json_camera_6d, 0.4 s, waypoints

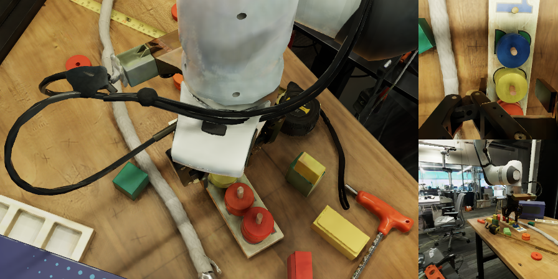R 19 37 575, -2 47 88, 87 -43 24, 56. Camera 560, 2 -47 -88
{"arm": {"position": [0.019, 0.037, 0.575], "rotation": [-0.492, -0.774, 0.398, 0.870, -0.428, 0.244], "gripper": 0.056}}

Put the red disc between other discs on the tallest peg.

{"arm": {"position": [0.019, 0.009, 0.545], "rotation": [-0.495, -0.773, 0.396, 0.869, -0.433, 0.240], "gripper": 0.055}}
